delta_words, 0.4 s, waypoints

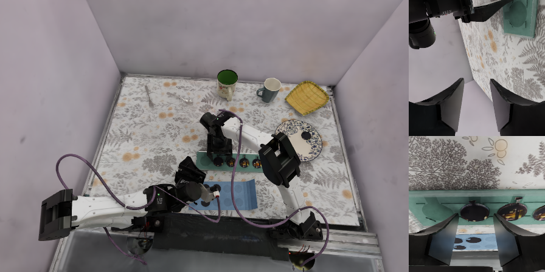R 68 915 376, 2 100 1, 100 -2 -5, 52. L -56 793 303, 36 46 81, -19 89 -42, 41. Camera 937, 0 88 47, 100 0 0

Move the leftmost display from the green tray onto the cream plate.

R down 6 near 2 tipaway 0 open 1 L right 0 tipaway 0
